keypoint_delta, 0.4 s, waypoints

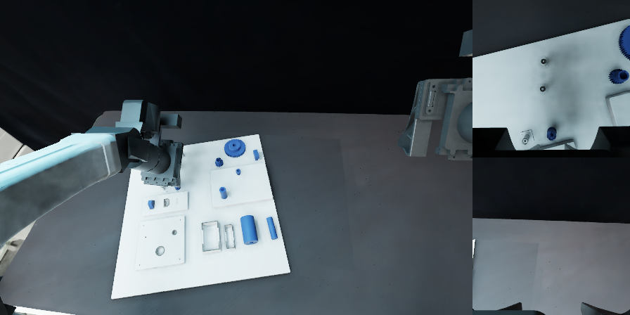R 280 328 232, 6 67 74, 100 0 -8, 73. L -209 511 279, 4 91 41, 99 1 -12, 30. Camera 561, -8 82 56, 100 9 0

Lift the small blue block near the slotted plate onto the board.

R500500500500500500500500500 L498517508496499501505500499
